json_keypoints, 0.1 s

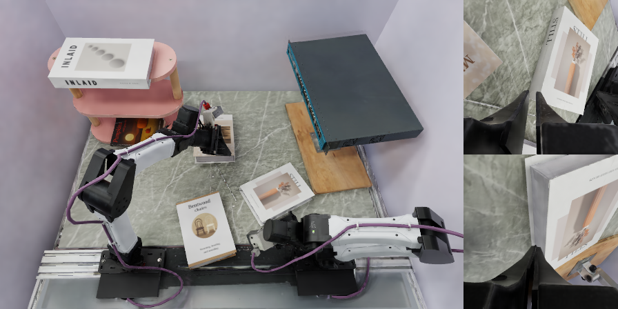R 113 -179 73, 47 23 -85, 76 37 53, 0. L 335 2 143, 24 -82 -52, -51 -56 65, 9. Camera -179 8 966, 52 -2 -85, -2 -100 2
{"right": {"points": [56.3, -206.9, 174.7, 105.5, -182.5, 67.6, 120.8, -175.1, 78.1]}, "left": {"points": [306.6, 100.5, 205.5, 327.6, -6.3, 153.0, 342.7, 10.1, 133.8]}}

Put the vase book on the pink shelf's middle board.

{"left": {"points": [313.3, 62.3, 191.5, 324.2, -40.4, 128.6, 341.5, -24.1, 111.7]}}
